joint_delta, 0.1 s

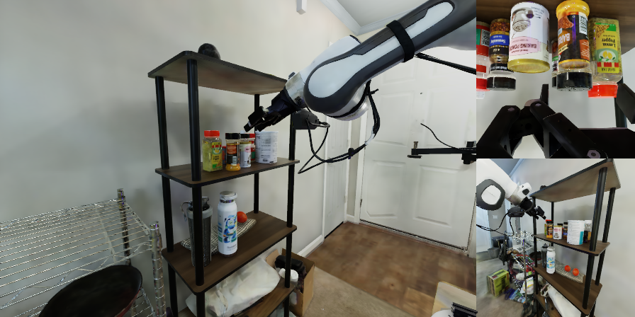R joints 5 -26 5 -144 13 179 -10, 589 89 502, 84 12 -53, -15 99 0, 70. Camera 128 552 504, 75 -64 -16, -65 -76 0

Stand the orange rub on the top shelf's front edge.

R499504501504500499500501
